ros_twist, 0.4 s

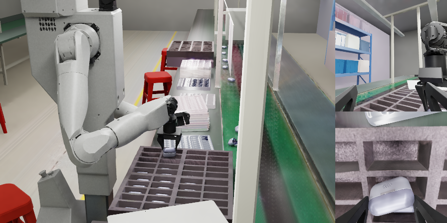R 380 -117 102, -1 11 -99, 100 -6 -1, 55. L 413 75 183, 42 -73 54, -87 -50 0, 84. Camera 547 -1749 877, -10 93 -34, 99 11 0

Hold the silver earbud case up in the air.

right_twist: {linear: {x: 0.031, y: -0.004, z: 0.121}, angular: {x: 0.08, y: 0.02, z: 0.20}}
right_gripper: {position: 0.051}
left_twist: {linear: {x: 0.000, y: 0.000, z: 0.000}, angular: {x: 0.00, y: 0.00, z: 0.00}}
left_gripper: {position: 0.084}
